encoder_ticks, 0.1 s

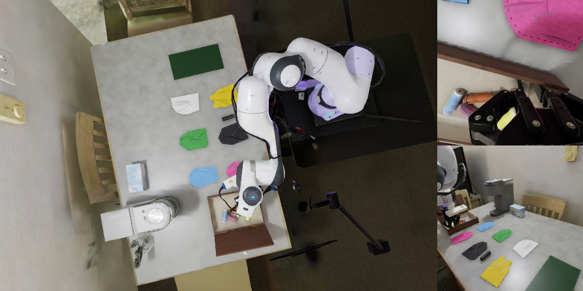R joints -27 65 65 -115 -72 125 -27, 461 347 30, -4 6 -100, -98 -21 2, 28. Camera 574 223 1414, -2 -10 -99, -97 23 0
1739,2791,2792,741,1233,3465,1736,28

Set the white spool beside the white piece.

1751,2812,2787,755,1215,3483,1737,21
